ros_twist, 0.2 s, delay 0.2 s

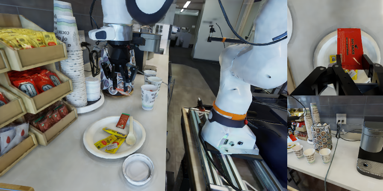R 426 53 171, -4 -2 -100, -98 20 4, 40. Camera 282 516 393, 10 -88 -46, -98 -16 9

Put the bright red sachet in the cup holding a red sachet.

twist: {linear: {x: -0.053, y: -0.139, z: 0.069}, angular: {x: 0.61, y: -0.17, z: -0.24}}
gripper: {position: 0.000}
